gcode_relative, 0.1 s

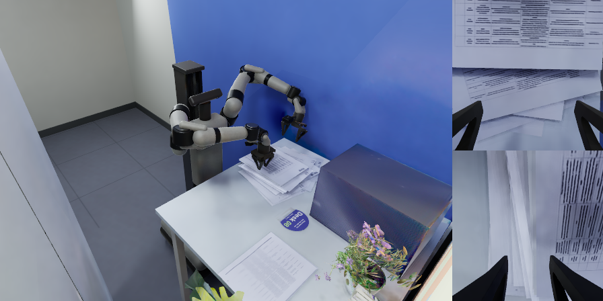R 360 88 92, 1 0 -100, 3 100 0, 38. L 302 354 125, 2 -42 -91, -100 -4 -1, 86. Base. Camera 1099 -741 933, -64 52 -56, 63 77 0

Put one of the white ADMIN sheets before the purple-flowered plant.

T1 G91 G1 X-2.6 Y4.3 Z-3.7 A-0.2 B-0.1 C0.9 S38.2
T2 G91 G1 X0.0 Y0.0 Z0.0 A0.0 B0.0 C0.0 S89.7
